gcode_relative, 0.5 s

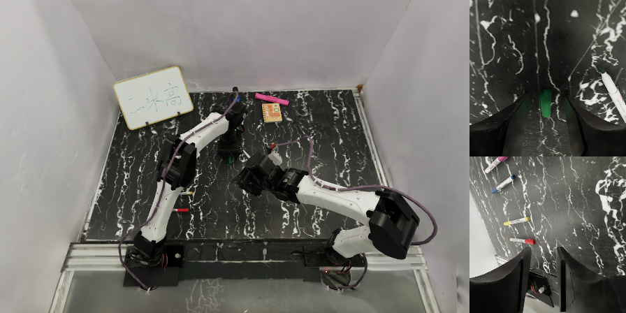R 221 10 129, 56 45 -70, -28 -69 -66, 30. L 393 49 15, 16 1 -99, 2 -100 -1, 40. Camera -170 0 954, 51 3 -86, 0 -100 -3

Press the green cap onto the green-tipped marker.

T2 G91 G1 X-0.8 Y-1.7 Z1.2 A0.2 B-0.2 C0.0 S0.0
